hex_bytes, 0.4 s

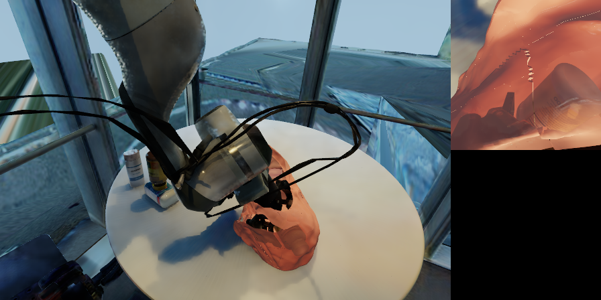R 157 499 430, 56 82 -14, 60 -28 75, 88. Camera 525, 1 53 85, 100 -1 0

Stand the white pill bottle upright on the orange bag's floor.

80180180380580080B75D
